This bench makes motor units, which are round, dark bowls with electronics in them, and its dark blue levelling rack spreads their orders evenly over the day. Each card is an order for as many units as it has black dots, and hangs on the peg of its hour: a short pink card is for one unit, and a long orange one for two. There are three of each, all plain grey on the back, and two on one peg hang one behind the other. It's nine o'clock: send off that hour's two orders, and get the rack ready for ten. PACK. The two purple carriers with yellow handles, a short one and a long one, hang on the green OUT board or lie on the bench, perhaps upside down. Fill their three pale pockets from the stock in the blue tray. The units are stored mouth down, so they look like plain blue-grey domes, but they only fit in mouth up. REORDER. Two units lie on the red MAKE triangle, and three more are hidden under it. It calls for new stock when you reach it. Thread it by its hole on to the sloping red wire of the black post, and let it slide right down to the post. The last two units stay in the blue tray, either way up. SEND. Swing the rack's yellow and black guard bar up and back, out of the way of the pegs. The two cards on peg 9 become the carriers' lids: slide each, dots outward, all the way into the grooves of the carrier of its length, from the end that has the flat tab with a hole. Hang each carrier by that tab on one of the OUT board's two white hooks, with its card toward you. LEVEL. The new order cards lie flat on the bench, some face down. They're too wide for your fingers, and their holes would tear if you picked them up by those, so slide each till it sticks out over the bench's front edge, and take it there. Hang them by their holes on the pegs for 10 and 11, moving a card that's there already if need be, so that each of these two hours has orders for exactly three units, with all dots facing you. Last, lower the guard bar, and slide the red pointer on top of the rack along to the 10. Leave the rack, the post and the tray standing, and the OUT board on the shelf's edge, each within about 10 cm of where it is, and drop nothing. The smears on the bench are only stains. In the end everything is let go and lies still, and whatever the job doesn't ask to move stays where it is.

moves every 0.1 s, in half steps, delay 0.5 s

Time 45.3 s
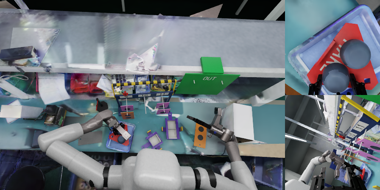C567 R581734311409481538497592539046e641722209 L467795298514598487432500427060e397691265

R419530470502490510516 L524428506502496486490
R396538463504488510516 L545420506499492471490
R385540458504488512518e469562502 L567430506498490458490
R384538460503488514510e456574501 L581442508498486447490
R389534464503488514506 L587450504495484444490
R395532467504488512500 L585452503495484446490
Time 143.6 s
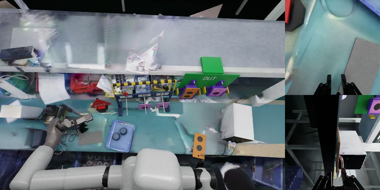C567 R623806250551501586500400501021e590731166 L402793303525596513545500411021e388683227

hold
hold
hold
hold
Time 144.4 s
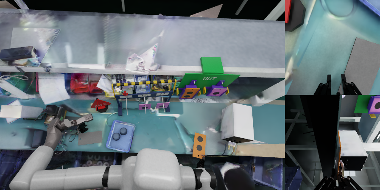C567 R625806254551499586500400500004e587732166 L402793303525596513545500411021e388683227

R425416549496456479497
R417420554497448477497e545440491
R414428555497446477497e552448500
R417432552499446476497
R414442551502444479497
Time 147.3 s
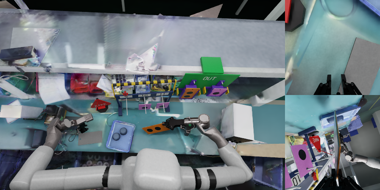C567 R540754304408538501486469406004e640727235 L402793303525596513545500411021e388683227

R494492519514488471497
R498494521513488469497
R499494523512488466497
R498494525514486462497
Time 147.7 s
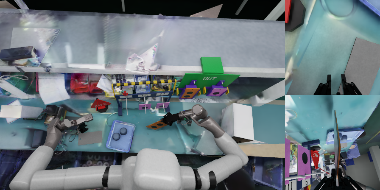C567 R538753309425565495494486401004e638723253 L402793303525596513545500411021e388683227

R500496526514484461497
R499496523512486466497
R500494520510490472497
R499496513505494483497
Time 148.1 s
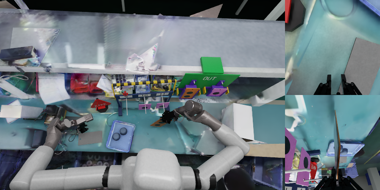C567 R537754312441581494500493400004e635711266 L402793303525596513545500411021e388683227

R500494506503498493497
R500498504
hold
hold
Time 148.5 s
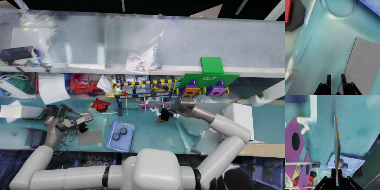C567 R537754315463593496509499400004e629695277 L402793303525596513545500411021e388683227

hold
hold
hold
hold
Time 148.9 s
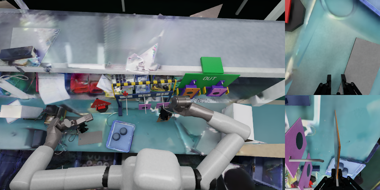C567 R537754316468595496511500401004e626690280 L402793303525596513545500411021e388683227

hold
R498498510
R493496521501502503497
R492496525
R493498523e488470508
R494500519e487462505
R501498522
R500500520
R499504517
R499506519e485470505
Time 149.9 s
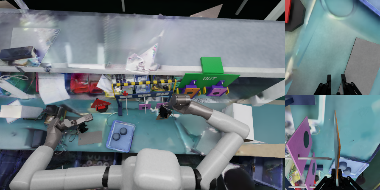C567 R536753320467594497510501400004e624689281 L402793303525596513545500411021e388683227

R497506518e482462506
R501502522
R500502520
R500502511
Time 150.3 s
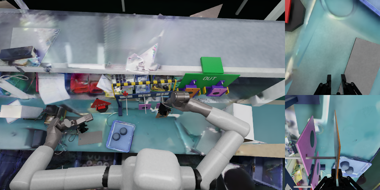C567 R536753324467594498510501400004e622685283 L402793303525596513545500411021e388683227

Re494484500
Re496486498
hold
hold
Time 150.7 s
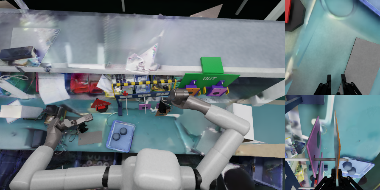C567 R535754328467594498510501400004e619680284 L402793303525596513545500411021e388683227

hold
hold
hold
R500500500500500500514
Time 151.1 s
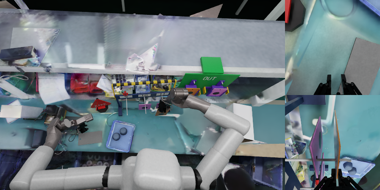C567 R535754329467594497510501400004e618679284 L402793303525596513545500411021e388683227

R500500500500500500513
R507480499500500500510
R513458499e501452483
R516450504e498442480
R520452510
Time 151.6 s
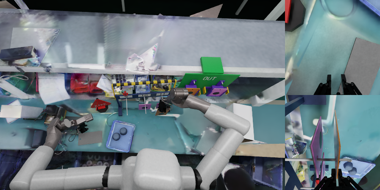C567 R535754329467595498510501400005e618678284 L402793303525596513545500411021e388683227

R511472505
R503490503
hold
hold
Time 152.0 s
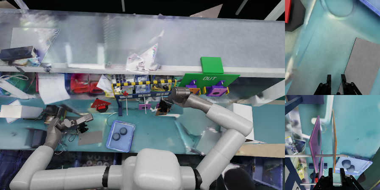C567 R536750328467594496510500400015e619675282 L402793303525596513545500411021e388683227

L503508499500508506500
L504516500497518512500
L512526503495528517500
L513532505493534521500
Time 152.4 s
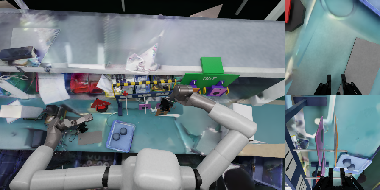C567 R538745329467594498510501400015e619670280 L402793303525596513545500411021e388683227

L519532506492534518500
L517530505495530517500
L514526504498516510500
L510524502499506502500
L502522501
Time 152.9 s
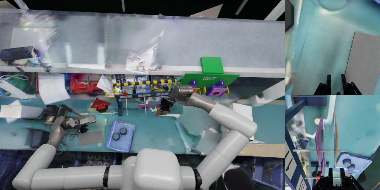C567 R538745329467594498510501400015e619670280 L402798303515599507530502405021e388687229

L500520500
L501512492
L503506484
L503502477
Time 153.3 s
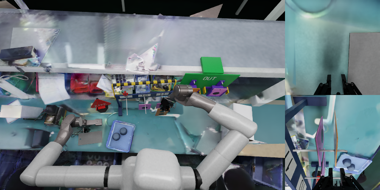C567 R538745329467594498510501400015e619670280 L404803304506600502514501401021e387696232

L501500477
L501500472
L501500468
L501502466
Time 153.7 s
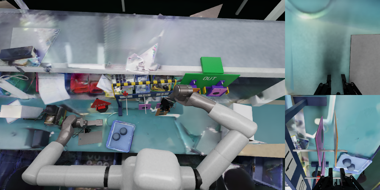C567 R538745329467594498510501400015e619670280 L405806303506600502513501401021e387698232

L501502466
L501500466
L502500464
L502502464
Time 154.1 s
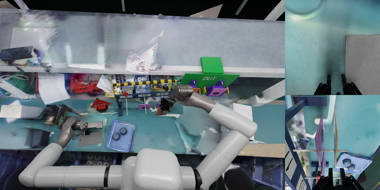C567 R538745329467594498510501400015e619670280 L405806299506600502513502401021e387693231

L503502467
L504500465
L504500465e507468505
L501502466e507470505
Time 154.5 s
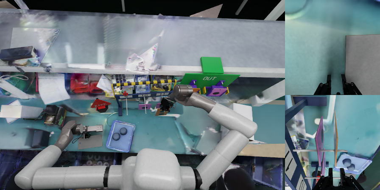C567 R538745329467594498510501400015e619670280 L406806293506600502513502401021e388688230

L501502468
L500502478
L501502487
L500500494
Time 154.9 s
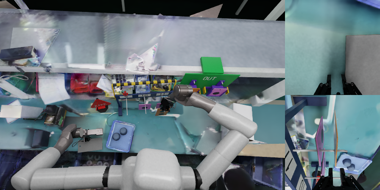C567 R538745329467595498510501400015e619670280 L407806288506600502514502401021e388683229

L500500494
L500502494
L500502496
L500500496
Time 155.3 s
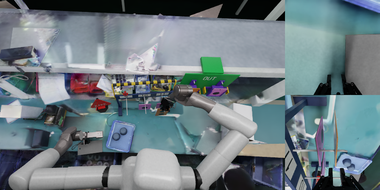C567 R538745329467594498510501400015e619670280 L407807284505600502513502401021e389679229

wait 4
L501474503
L501448507
L516448520522506490500
L533460525541512476500
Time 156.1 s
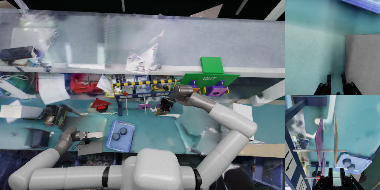C567 R538745329467595498510501400015e619670280 L407807283505600502513501401021e389678229

L538472503543512470500
L539476499544510468500
L544480488540504467500
L546482483539500464500
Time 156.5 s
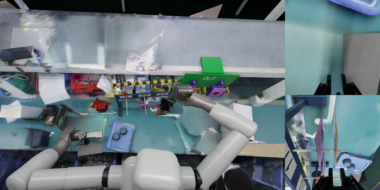C567 R538745329467595498510501400015e619670280 L408801284508600504513503401021e391674228

L550484469533498464500
L554488455526496463500
L557496442521490461500
L560504430515486459500
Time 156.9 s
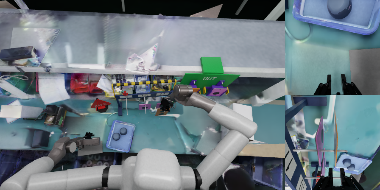C567 R538745329467595498510501400015e619670280 L418795286531589533508532406021e394666224

L559516421508484460500
L555526415502480460500
L548538416499476461500
L543548418497474462500
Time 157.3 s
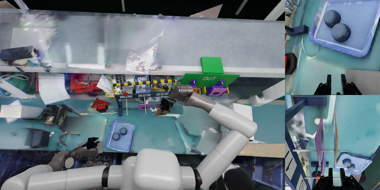C567 R538745329467595498510501400015e619670280 L429791279551567553521550416021e392670223

L531554431496474468500
L520554443496474474500
L509542463496478483500
L505532474498484490500
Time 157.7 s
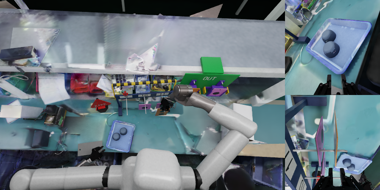C567 R538745329467595498510501400015e619670280 L440793265559546566547547425021e388686227

L493526486500482496500
L488526488498478499500
L476530490497470507500
L467532491499464513500
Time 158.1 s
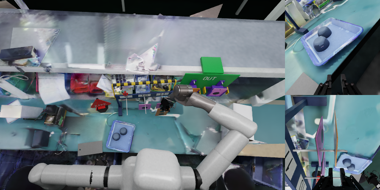C567 R538745329467595498510501400015e619670280 L444802253554536577569534436021e388709229

L455526494500460526500
L443520496499456539500
L444506500501460544500
L443498502501462548500
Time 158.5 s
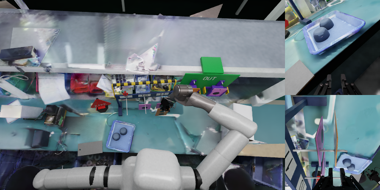C567 R538745329467595498510501400015e619670280 L443808249543536583578532446021e391717221

L442492504502464551500
L442488504502466551500
L442486504504468554500
L441484506505470556500e584522409
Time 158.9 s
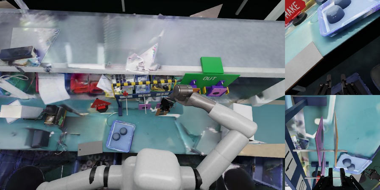C567 R538745329467595498510501400015e619670280 L433814248510542590581549468021e395719207

L440482503504472558500
L439482500504474558500
L443480502505476556500
L442480504505476556500
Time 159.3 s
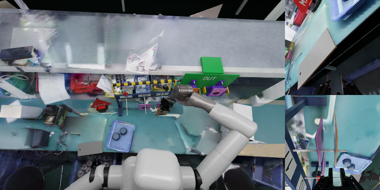C567 R538745329467595498510501400015e619670280 L422812249473538589562577486021e404719190

L454484502504482543500e594546479
L463490500505486530500e572536489
L477494499502492516500
L488496502501496507500
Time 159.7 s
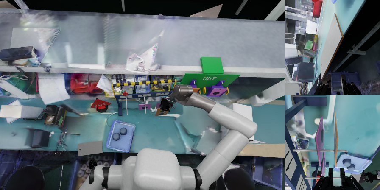C567 R538745329467595498510501400015e619670280 L412809249447519583528596496021e421726176

L497498503
L498498504
L498498504
L498498504
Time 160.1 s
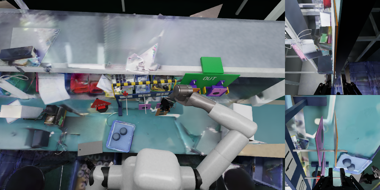C567 R538745329467595498510501400015e619670280 L404806249436502577502600499021e437733171

L498498504
hold
hold
hold
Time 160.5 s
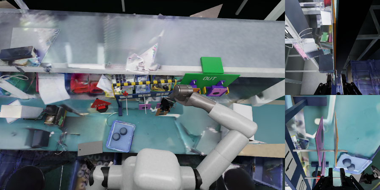C567 R538745329467595498510501400015e619670280 L404806249435501576500600499021e438734171

L487498514
L476498527
L471496533e513508501
L471498533e522510499
L473498523
L478496521
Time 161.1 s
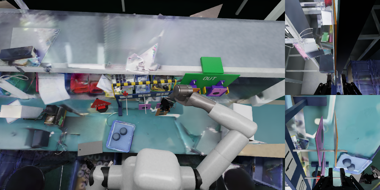C567 R538745329467595498510501400015e619670280 L403806250435500576500600500021e438734171

L490498513501500498478
L495498507501500498478e528504495
L498500504500500500489e529504493
L493500495
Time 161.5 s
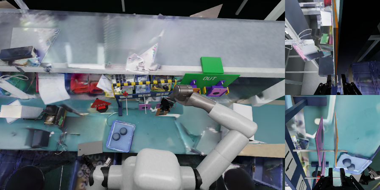C567 R538745329467595498510501400015e619670280 L398806256435500576499600499021e440736172

hold
hold
hold
hold
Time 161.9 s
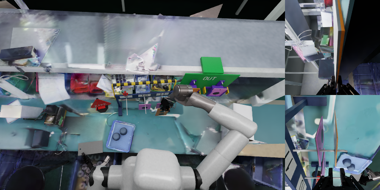C567 R538745329467595498510501400015e619670280 L397806258436500577500600500004e441736172

R490496494494506510500 L502474501
R479492487488512519500 L501446498
R469490481479518530500 L510440517503502477497
R460490472472522540500 L519450536503504456497e496428464
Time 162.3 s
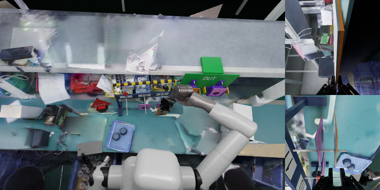C567 R538745329467595498510501400015e619670280 L396806258435500576500600500004e442736171

R457494469469524543500 L533452551508506445497e493430471
R457500462467522543500 L531458550509504443497
R456504460466518544500 L540462556511508442497
R454506459464518544500 L541462556513510443497
R450510459465520542500 L547464554517514444497
